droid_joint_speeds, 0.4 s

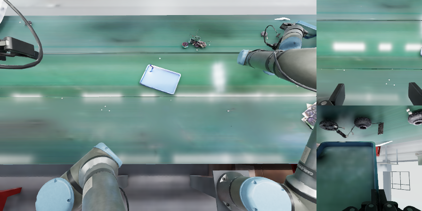R joints -103 -146 -79 30 68 185, 817 -750 158, 79 -55 -27, 57 82 0, 6. L joints -45 -55 -109 -86 73 40, 370 387 417, 46 0 -89, 3 -100 1, 88. Camera 75 8 749, 40 0 -92, 0 -100 0

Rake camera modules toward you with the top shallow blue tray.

[0.00, 0.12, -0.24, 0.11, 0.19, -0.31, 1.00, 0.00, 0.00, 0.00, 0.00, 0.00, 0.00, 0.00]
